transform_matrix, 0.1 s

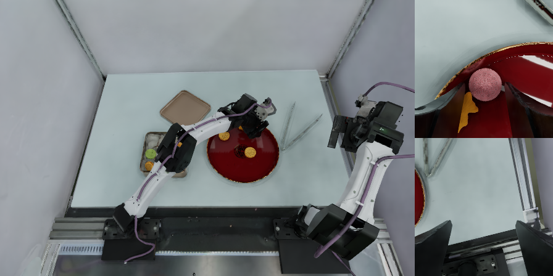R 225 -425 229, 55 -15 -82, -26 -97 0, 85. L 418 -181 30, 26 -69 -68, -94 -35 0, 53. Camera -175 0 967, 51 3 -86, 1 -100 -3
right matrix: 0.795 -0.258 0.549 0.225 -0.210 -0.966 -0.151 -0.425 0.569 0.005 -0.822 0.229; gripper: 0.085
left matrix: 0.241 -0.936 0.258 0.418 -0.637 -0.353 -0.685 -0.181 0.732 0.001 -0.681 0.030; gripper: 0.053

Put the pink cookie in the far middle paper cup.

right matrix: 0.795 -0.258 0.549 0.225 -0.210 -0.966 -0.149 -0.424 0.569 0.003 -0.823 0.229
left matrix: 0.235 -0.936 0.264 0.419 -0.632 -0.353 -0.690 -0.182 0.738 -0.004 -0.675 0.025; gripper: 0.052
